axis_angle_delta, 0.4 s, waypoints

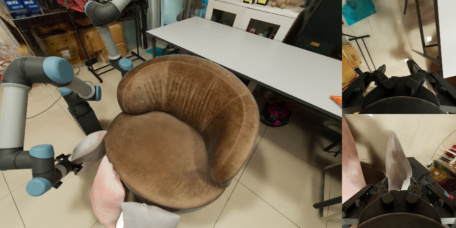R 422 -478 364, -53 49 -69, -85 -26 47, 68. L -139 616 842, -1 0 -100, 96 -28 -1, 85. Camera 1063 -428 1229, -40 53 -74, 75 66 6

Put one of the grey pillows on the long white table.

right position: -0.3 0.1 -0.3; rotation: -0.46 0.52 0.72 0.7; gripper: 2.8
left position: 0.0 0.0 0.0
